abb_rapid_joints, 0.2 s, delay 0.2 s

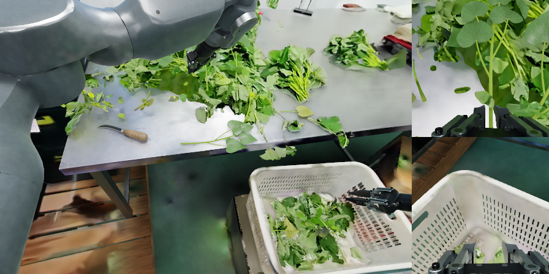R joints -150 10 84 82 59 2 -49, 334 -516 -69, 46 46 -76, 60 -79 -11, 34. L joints 140 87 -115 -55 -157 5 -87, 700 24 163, 45 27 -85, 52 -85 0, 14. Camera 105 41 556, 62 -10 -78, -7 -100 7
T_ROB_R: MoveAbsJ [-150.1,10.1,83.9,81.8,59.3,2.1,-48.5], vmax, fine, tool0;
T_ROB_R: g_MoveTo 34.5;
T_ROB_L: MoveAbsJ [140.2,87.0,-115.0,-55.4,-156.8,5.4,-87.4], vmax, fine, tool0;
T_ROB_L: g_MoveTo 13.8;

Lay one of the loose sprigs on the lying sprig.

T_ROB_R: g_MoveTo 35.1;
T_ROB_L: MoveAbsJ [140.7,87.1,-114.8,-54.8,-156.4,5.7,-86.8], vmax, fine, tool0;
T_ROB_L: g_MoveTo 1.1;
